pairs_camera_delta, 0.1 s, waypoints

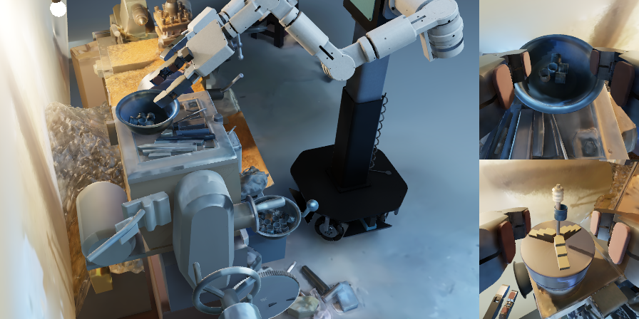R -271 -365 2271, -67 72 -19, 45 60 67, 101. L -259 -214 1788, -77 58 26, -25 -65 72, 102. Base. Head 0 35. Camera 2258, 0 -74 -67

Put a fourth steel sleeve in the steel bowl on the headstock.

done
